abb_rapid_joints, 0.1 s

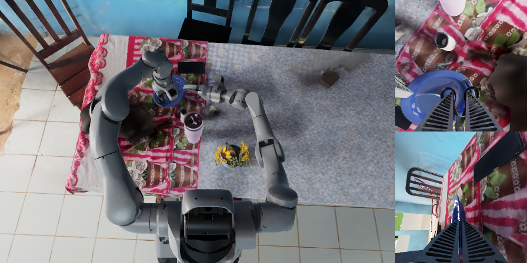R joints -10 -13 -25 -51 87 -54 -1, 684 75 95, 43 79 -45, 1 -50 -87, 3. L joints -60 21 140 -66 -19 -22 -57, 610 180 131, 9 6 -99, -57 82 0, 22. Camera -34 36 1328, 35 -2 -94, -1 -100 1
T_ROB_R: MoveAbsJ [-9.9,-13.0,-24.6,-50.8,86.5,-54.0,-1.0], vmax, fine, tool0;
T_ROB_R: g_MoveTo 3.2;
T_ROB_L: MoveAbsJ [-60.1,21.0,140.1,-66.0,-19.1,-21.8,-57.3], vmax, fine, tool0;
T_ROB_L: g_MoveTo 22.4;

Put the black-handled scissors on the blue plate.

T_ROB_R: MoveAbsJ [-10.7,-10.8,-25.1,-51.7,86.0,-53.1,-2.9], vmax, fine, tool0;
T_ROB_R: g_MoveTo 0.0;
T_ROB_L: g_MoveTo 0.0;
